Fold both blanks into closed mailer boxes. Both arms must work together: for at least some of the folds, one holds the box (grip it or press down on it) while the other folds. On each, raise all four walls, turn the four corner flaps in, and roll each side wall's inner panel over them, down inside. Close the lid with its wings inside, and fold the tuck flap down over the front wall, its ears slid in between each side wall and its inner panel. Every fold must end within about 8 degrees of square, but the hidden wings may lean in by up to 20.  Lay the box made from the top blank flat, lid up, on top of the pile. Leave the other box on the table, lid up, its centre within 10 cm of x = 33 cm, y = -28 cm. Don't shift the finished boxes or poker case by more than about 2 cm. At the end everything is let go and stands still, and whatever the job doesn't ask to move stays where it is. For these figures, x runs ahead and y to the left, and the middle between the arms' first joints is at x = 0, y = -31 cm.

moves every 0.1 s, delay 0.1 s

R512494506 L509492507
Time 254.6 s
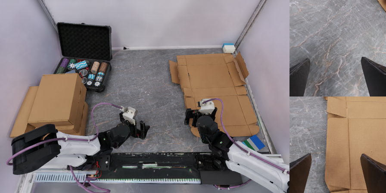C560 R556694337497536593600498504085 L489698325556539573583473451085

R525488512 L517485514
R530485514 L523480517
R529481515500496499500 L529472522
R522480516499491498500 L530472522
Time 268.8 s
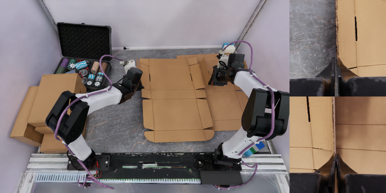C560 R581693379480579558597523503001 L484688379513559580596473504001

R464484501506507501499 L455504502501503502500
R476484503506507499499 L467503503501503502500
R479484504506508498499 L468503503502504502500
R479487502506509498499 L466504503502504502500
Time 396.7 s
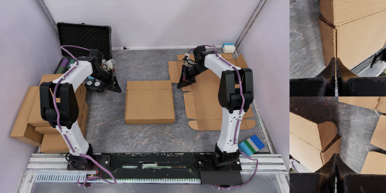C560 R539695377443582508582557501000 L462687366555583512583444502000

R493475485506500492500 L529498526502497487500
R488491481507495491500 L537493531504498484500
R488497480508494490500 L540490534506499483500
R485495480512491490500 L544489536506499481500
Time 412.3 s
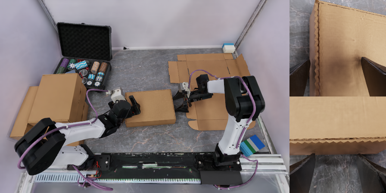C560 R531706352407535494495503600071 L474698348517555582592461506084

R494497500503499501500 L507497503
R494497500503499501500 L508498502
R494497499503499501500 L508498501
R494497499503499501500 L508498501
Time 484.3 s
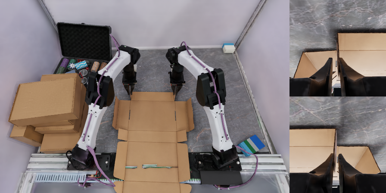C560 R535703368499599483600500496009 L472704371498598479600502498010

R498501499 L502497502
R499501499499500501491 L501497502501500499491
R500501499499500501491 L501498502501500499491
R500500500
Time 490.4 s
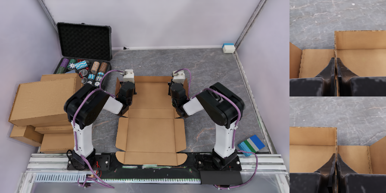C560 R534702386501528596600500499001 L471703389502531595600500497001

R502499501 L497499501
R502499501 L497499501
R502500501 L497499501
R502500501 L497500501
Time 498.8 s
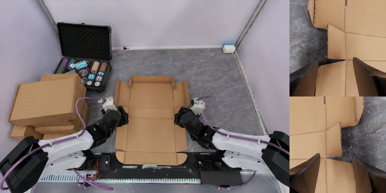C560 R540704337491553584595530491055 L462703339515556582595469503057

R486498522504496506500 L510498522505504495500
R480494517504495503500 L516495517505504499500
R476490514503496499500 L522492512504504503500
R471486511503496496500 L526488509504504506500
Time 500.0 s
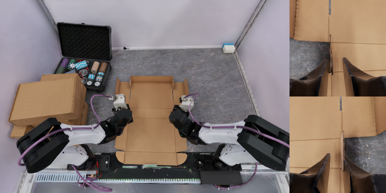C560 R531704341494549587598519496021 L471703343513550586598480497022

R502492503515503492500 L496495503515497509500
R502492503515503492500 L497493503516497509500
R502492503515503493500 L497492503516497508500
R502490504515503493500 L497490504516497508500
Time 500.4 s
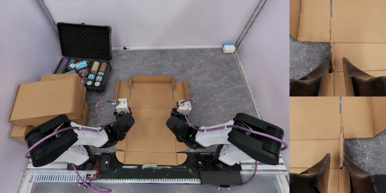C560 R532703340499538593600509498021 L470703342508540591599491496022

R502490504516503493500 L497490504516497507500
R501489503516503493500 L497489503516497507500
R500489502516503494500 L497490502516497507500
R500487503512503497494 L498488503513497504494
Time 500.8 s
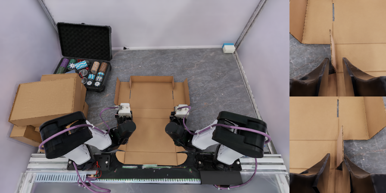C560 R532704339502528596600500498021 L470703341505530595600499496022

R499487504509503500494 L499488504509498501494
R499487505505502502495 L499488505506498499495
R499492504503501501500 L499492504504499499500
R499496502 L498495502
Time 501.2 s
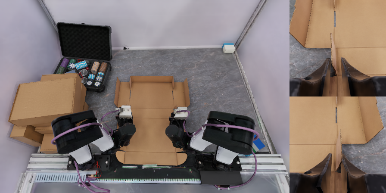C560 R532702340505520598600499495016 L470701342502522598600500497016

R498496502 L498498502
R499497502501500500493 L498500501501500502494
R499498501501500500493 L499501501500500502494
R499499501500500500495 L499502500
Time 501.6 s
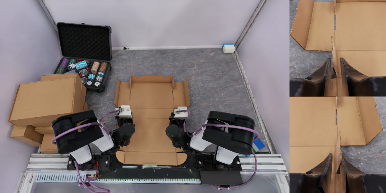C560 R532701340505519598600499495011 L470700342502520598600501497012

hold
hold
hold
R500501501500500500491 L499501500499500500491
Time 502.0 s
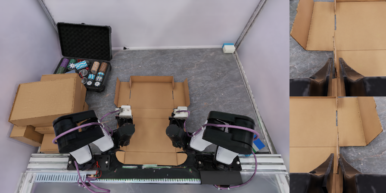C560 R532700340505518598600499495009 L470700342502520598600501497010

R500501500500500500491 L499501500499500500491
hold
hold
hold
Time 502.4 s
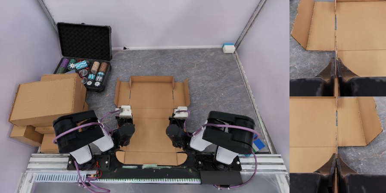C560 R532700340505518598600499495001 L469700342502520598600502497002

hold
hold
hold
hold
hold
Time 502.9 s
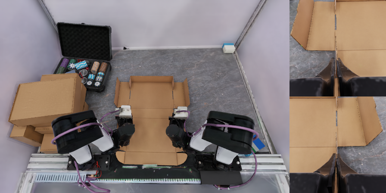C560 R532700340505518598600499495001 L469700342502520598600502497002

hold
R503506498495499496499 L498506497495501504500
R507511495491499493499 L494512495491501507500
R510515493486498490499 L491518492487502511500
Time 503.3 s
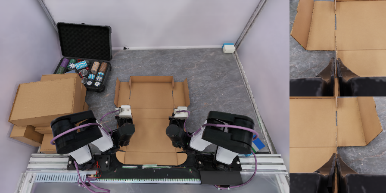C560 R532700340505519598600499495001 L469700342503522597600502497002

R513519490483498488499 L488523490484502514500
R513516490479498489499 L487520490480501514500
R514513489476498490499 L487516489476501512500
R513509489473498492499 L488511488473501510500
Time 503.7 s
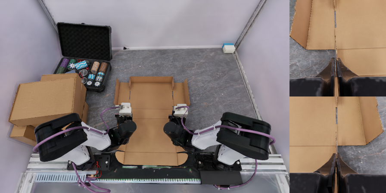C560 R532700340505528596600498496001 L469700342503531595600503496002

R513506488471498494499 L490509487472501508500
R513505487471498495499 L492507488472500507500
R512504486471499496499 L495505488472500506500
R512503486471499496499 L497503488473500505500
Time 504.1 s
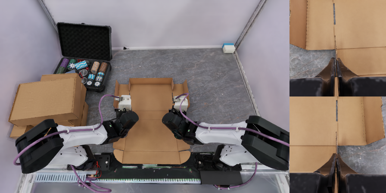C560 R532698340503551586600498498001 L469698341502553584600502496002

R510501486472499497499 L497502488473500504500
R510499487472499498499 L498500488474500503500
R511499486473499499499 L501500489474501503500
R511499486473499499499 L503501490474502503500
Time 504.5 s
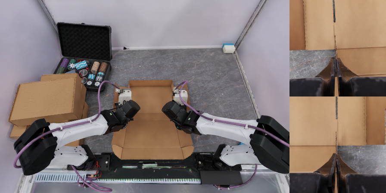C560 R532697340502567574600498499001 L469696340501569572600502497002

R511501485472499498499 L504502490474502502500
R509501485472499498499 L503502490474502502500
R508501485472498498499 L503502490474501501500
R509501485473498499499 L504502491475501501500
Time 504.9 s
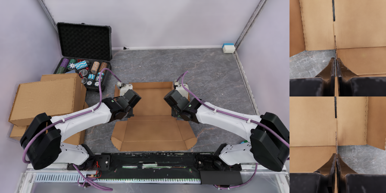C560 R533696339501582557600500498001 L470695339500584554600502497002

R509500486473498499499 L505501491475501501500
R508500486473498499499 L505501492475502501500
R507500486473498499499 L505501492475502500500
R507500486474498499499 L505501493476502500500
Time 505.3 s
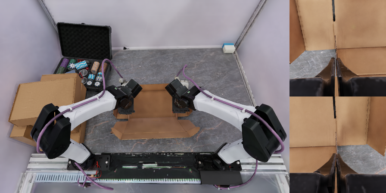C560 R534696339500593538600500498001 L471695338498594534600502499002

R506500486474498500499 L505501494476503499500
R506500487475498500499 L506501496478503499500
R506499488476499500499 L505501498479503499500
R505500489478499500499 L505503499481503499500
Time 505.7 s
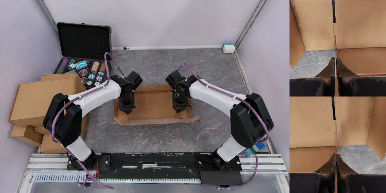C560 R535697340500599516600500498001 L471696338498599511600502501002

R505501490479499500499 L505504501483503499500
R504503492482499500499 L505506502485503499500
R504503493484500500499 L505507503488503498500
R504500492488500500499 L505505503491503498500
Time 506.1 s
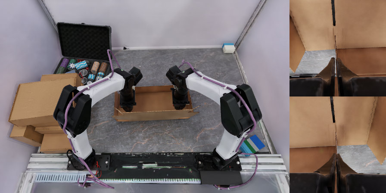C560 R535699341500600501600500498001 L472698339497600496600503501002

R503499492491500500499 L505504504494503498500
R503499493493500500499 L505503506496503498500
R502500495493500500499 L505504506497503498500
R502501496494501500499 L504506506497502499500
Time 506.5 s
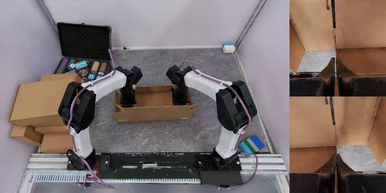C560 R536701341500600497600500498001 L472699340498600492600503501002

R503502496494501500499 L504507506498502499500
R503501495495501500499 L504505506
R503500495496500500499 L504505506
R503500495496500500499 L504504506
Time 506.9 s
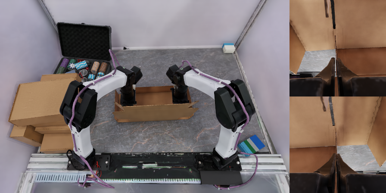C560 R536701341499600495600500497001 L472700340498599490600502501002

R503500495496500500499 L504504506
R503500495496500500499 L504504507
R502500495497500500499 L504504507
R502500495497500499499 L504504506
R502500495 L503502505
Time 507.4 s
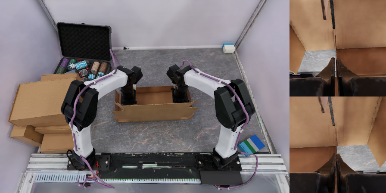C560 R536701341499600494600501497001 L472700340498599489600502500002

R502500495 L502501504
R502499495 L502500504
R502499495 L502500504
R502499495 L502500504
R501499495 L501500503
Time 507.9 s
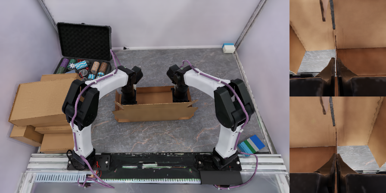C560 R536701341499600493600500497001 L473701340498599488600502499002

R501499496 L501499503
R500499497 L500499502
hold
hold
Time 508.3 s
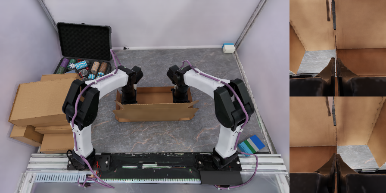C560 R536701340500600492600499497001 L473701341499599489600501499002

hold
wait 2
R499500501501500501524 L499499500500500500525
R499500501501500501524 L499499500500500500525
R499500502501500501522 L499499500500500500522
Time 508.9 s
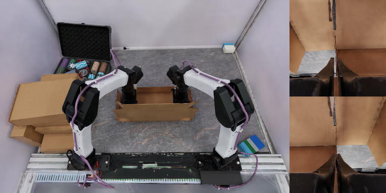C560 R537701340501600491600499497023 L473701341499599490600501499024

R499500503
R499500503 L499499498
R498500502 L499499498
R498500502
R498492507 L499491503
R499484512 L499483508
R498477517 L499476512
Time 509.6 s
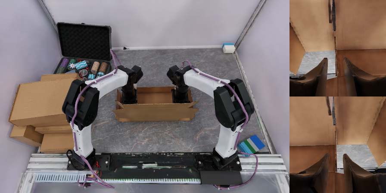C560 R537701340501600491600499497025 L474700342500600490600500500026

R499471520 L498475512
R501471518 L495478507496501503500
R503474514 L494482505494502504500
R517482514498500498526 L479491506495502504525
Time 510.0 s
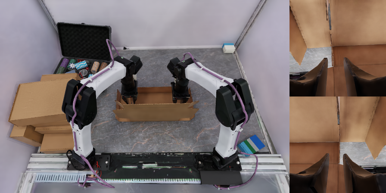C560 R536692347499600495600501497025 L475689350503600495600497501026

R528490514500500498526 L468499507497502504525
R536496514501500498519 L460505506498502504519
R529497511 L469505503498502503500
R524498509503498498500 L475504500499503503500
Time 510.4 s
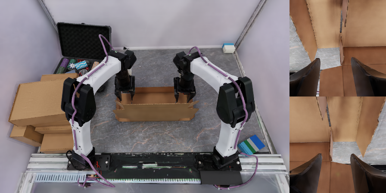C560 R542690351498600494600501495050 L468688354501600495600499503051

R520498508503497498500 L481502500500504501500
R520497508504497498500 L482502500501504501500
R519496510505498499500 L483501501502503500500
R518496510506499499500 L485499502503503500500
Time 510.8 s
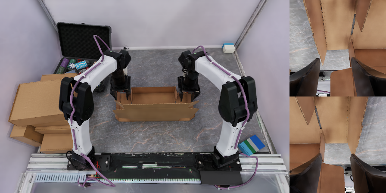C560 R547691352499600494600501496050 L462690355499600494600501502051

R515495510506499499500 L488498502503503500500
R513494510506499499500 L489498502503503500500
R512493511507499499500 L489499501502502500500
R512493510507499499500 L489500500
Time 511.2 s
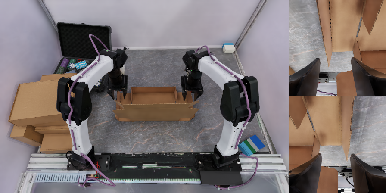C560 R551691353499600495600501496050 L459689357499600496600501501051

R511493509506499499500 L491499499
R508493508505499499500 L494499498
R506493507505500498500 L497499497
R505493507505500498500 L498499496
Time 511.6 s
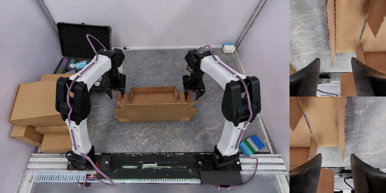C560 R553691354498600496600501497050 L457689358499600496600501502051

R504493506505500498500 L498499496
R504493506505500499500 L498499496
R503493506505500499500 L498499497
R502495505504500500500 L499499499
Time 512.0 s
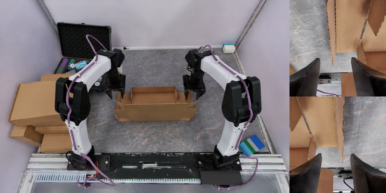C560 R554691354500600498600500497050 L456689357499600497600501501051

R501497503
hold
hold
hold
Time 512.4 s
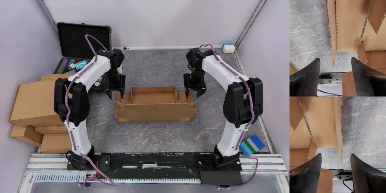C560 R554689356500600501600500497050 L456689357499600497600501500051

hold
R500515500 L500515499
R501530500 L499529499
R502543500 L498541499
R501549501 L499545503
R498537505500500500494 L502532507503500499494
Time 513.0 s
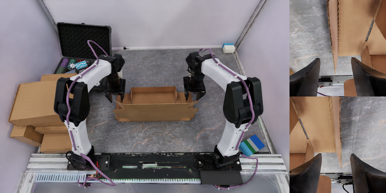C560 R555696354500600500600500497050 L455696354499600495600501500051

R495526506500500500494 L504520509503500499494
R495515505499500500489 L504512508502500500489
R496510502499500500489 L503509505500500500489
R497509499497500499489 L502509502499500501489
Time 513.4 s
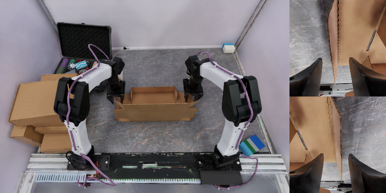C560 R554701356499600503600501497041 L455701356500600499600500500041

R498509498497500499489 L502508500498500501489
R498509498497500499489 L502508500498500501489
R498509498497500499489 L502508500497500501489
R498508498497500499489 L501507500498500500489
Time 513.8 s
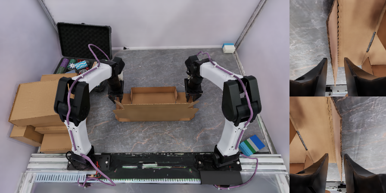C560 R555702356500600502600501497024 L455702356499600499600501500023

R498505499498500500489 L501504501499500500489
R498501500500500500489 L502499502500500499490
R497499501501500500491 L502497502501500499492
R498498501501500500493 L502497502501500499494
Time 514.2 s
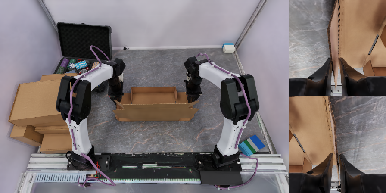C560 R555704356500600500600500497011 L455704356499600497600501500010

R498498501501500500495 L502497502501500499495
R499498501501501500495 L502497502
R500498501 L501497502
R500498501 L501497502
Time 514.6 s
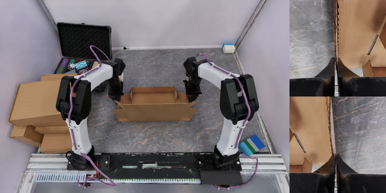C560 R554704356500600500600500498002 L455704356499600497600501500002

L501498501
R497490501500501501504 L504490501
R494481500 L506482501
R489473500 L511474501
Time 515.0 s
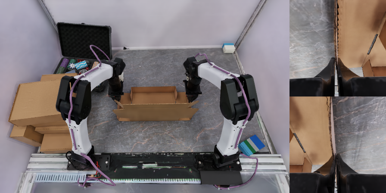C560 R554704356501600500600499498002 L455703357499600498600501500002

R485468497 L514471498
R480469494 L520472494
R476469493 L524474492
R472474493499501503500 L526479491
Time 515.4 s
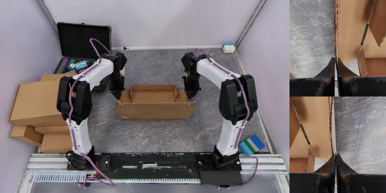C560 R551696357504600501600496498001 L459693359498600500600501499002

R471479493499501503500 L526485492
R473485494498501504500 L523492492497498500500
R480491495498502504500 L516499493496498501500
R483495495498502504500 L513504493496498501500
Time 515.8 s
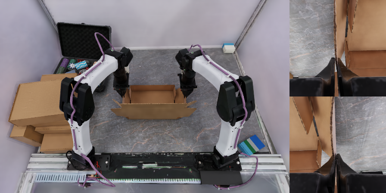C560 R545690357503600503600497498001 L466688359499600501600501498002

R485499496497501503500 L511505493496498501500
R484499496497501503500 L512505494496498501500
R482500497497501503500 L513505494496498501500
R483501497497501502500 L513505494496497501500
